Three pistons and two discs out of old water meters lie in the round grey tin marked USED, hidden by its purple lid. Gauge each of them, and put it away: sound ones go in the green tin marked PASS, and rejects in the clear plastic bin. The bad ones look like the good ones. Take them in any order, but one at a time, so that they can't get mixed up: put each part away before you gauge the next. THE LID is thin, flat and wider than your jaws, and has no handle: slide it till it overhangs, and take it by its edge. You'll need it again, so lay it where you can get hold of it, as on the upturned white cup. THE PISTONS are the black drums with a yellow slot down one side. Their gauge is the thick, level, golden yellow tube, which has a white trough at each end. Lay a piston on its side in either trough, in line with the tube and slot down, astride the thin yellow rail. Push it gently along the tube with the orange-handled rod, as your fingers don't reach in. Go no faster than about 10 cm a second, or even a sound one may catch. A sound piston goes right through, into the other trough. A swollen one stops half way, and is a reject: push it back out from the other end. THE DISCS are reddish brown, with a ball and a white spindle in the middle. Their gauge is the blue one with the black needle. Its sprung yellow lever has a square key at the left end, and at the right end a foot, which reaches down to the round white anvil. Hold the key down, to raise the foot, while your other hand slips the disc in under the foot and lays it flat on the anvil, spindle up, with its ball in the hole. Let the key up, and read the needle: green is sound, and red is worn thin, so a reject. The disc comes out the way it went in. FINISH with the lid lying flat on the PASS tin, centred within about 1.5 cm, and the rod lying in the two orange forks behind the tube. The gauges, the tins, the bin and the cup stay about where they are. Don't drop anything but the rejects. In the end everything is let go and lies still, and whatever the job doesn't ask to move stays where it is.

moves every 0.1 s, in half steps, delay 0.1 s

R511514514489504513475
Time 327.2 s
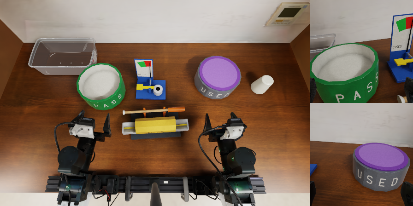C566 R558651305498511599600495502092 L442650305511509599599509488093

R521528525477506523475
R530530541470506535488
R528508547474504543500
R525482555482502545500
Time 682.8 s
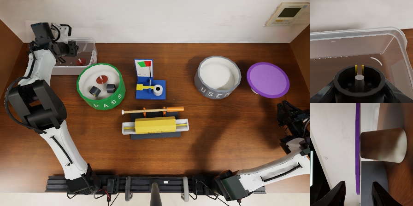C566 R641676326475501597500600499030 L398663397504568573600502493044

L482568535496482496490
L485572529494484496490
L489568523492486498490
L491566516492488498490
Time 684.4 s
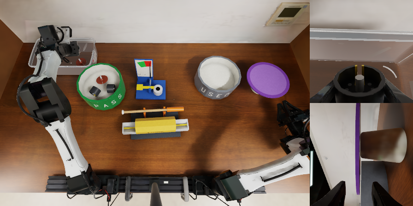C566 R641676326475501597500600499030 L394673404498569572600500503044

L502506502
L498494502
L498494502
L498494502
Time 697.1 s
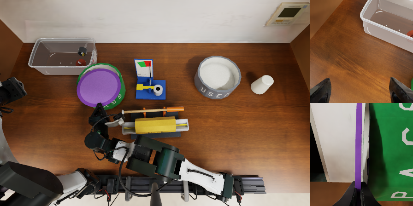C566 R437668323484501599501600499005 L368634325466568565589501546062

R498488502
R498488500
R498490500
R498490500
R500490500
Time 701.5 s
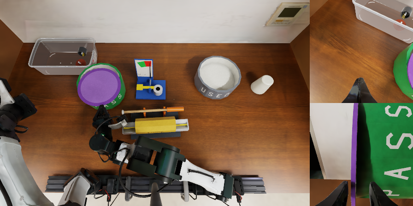C566 R440672321481503598504600498025 L385632310467567566587495549000

R525422473 L545516480500482466500
R535432484 L547516482500480466500
R548448490500496494500 L563520477498478460500
R564450497500496492500 L577524470494474454500
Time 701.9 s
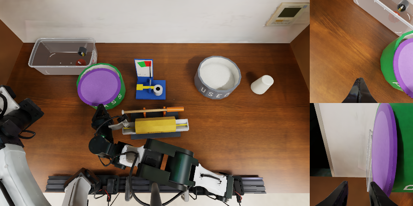C566 R444660317478503598503600498025 L395634304474574562578479559000

R568442505500494496500 L575524472494470452500
R575446515500496496500 L573528475492466452500
R577456518500494494500 L573530477490462454500
R577466516500494494500 L575536476486460457500
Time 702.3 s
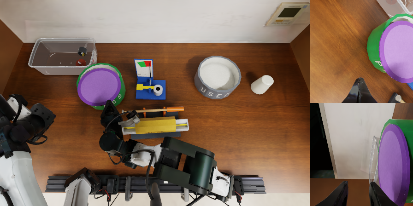C566 R454652319477503597503600498025 L409637299486581556564464568000

R577472518502492494500 L573540477482456457500
R575474519502492494500 L571544479478454461500
R575474519502492494500 L569546483474452465500
R575474519502492496500 L564550489473452471500
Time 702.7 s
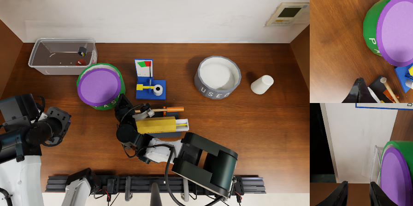C566 R466649323476504597504600497025 L421642296496587549547459578000

R575476519502492496500 L558554495471452475500
R575480519502492496500 L552562506469452479500
R573482519502490496500 L551564512467454484500
R573484519502490496500 L541562526469456489500
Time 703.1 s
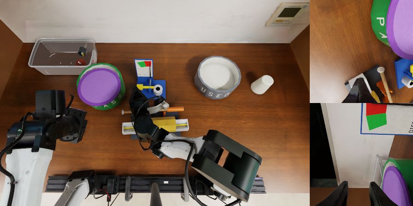C566 R479646329475504597504600497025 L434649295502593537528464589000

R571486517502488494500 L534560540474458491500
R569488517502488494500 L521558553476458493500
R567490515502488494500 L513552561478460495500
R567494515502488494500 L501542570478462497500
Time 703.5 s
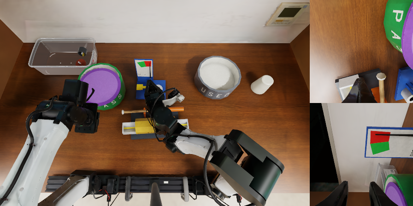C566 R493643335474503596503600498025 L441660302503598520505480598000

R567498515502488492500 L496534576482464499500
R567500515502488492500 L489534571482470501500
R565498513502486492500 L483538561480474503500
R563498513500486492500 L484538543482482505500
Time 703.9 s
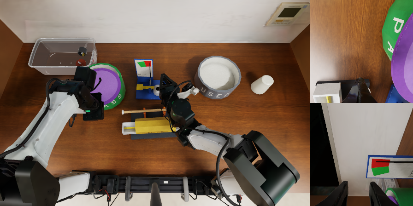C566 R507642342473502596503600498025 L441667312503600509490492599000

R561498511500486494500 L487538527482490505500
R558500509500486494500 L493524514488494505500
R552504506500486492500 L492512510492496504500
R534506498500486492500 L492504508496496504500
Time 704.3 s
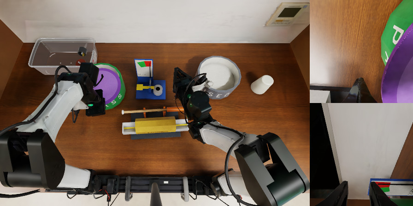C566 R520640347471502596503600499025 L440672315502600501485499599000

R524506493500486492500 L492504510
R520504493498488494500 L492506508
R522504493498490494500 L492506508
R518500491500492494500 L494504504
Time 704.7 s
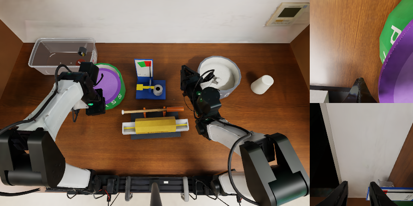C566 R526641349468503595503600498025 L440672316502600501484499599000

R514496491502492496500 L496502502
R506496490502494496500
R508496490502494496500
R510496492502494494500
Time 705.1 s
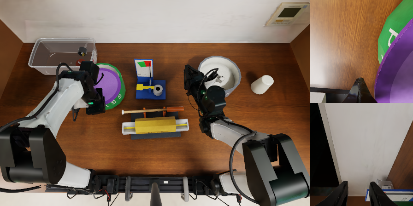C566 R529641350465503594503600498025 L439673317501600500483500599000

R514496493502496494500
R512496493502496494500
R506496492502496496500
R502496492
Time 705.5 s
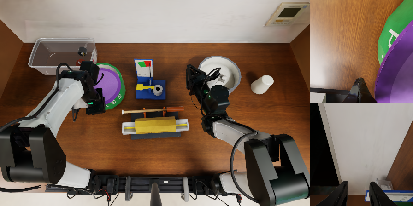C566 R531641350464503593504600498025 L439673317500600500483500599000

R498496492
R500496492
R500496492
R500496492
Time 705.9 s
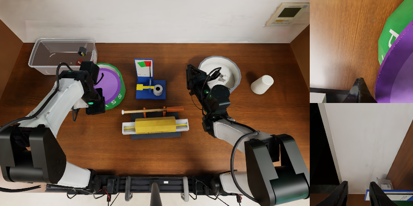C566 R531641350463503593504600498025 L439673317500600500483500599000

R500496492
R500498494
R500502494
R500506496
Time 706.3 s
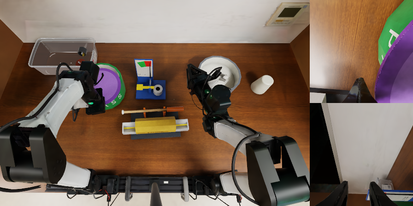C566 R531639350463502593505600500025 L439673317500600500483500599000

R500508496
R500506498
R500504498
hold
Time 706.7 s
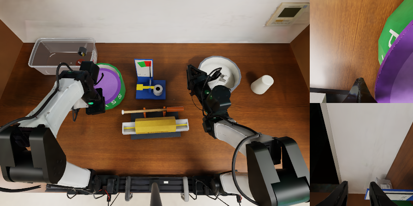C566 R531640350463503593505600499025 L439673317500600500483500599000

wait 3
L501500512
L501500522500502500500
L501502524
L499502518
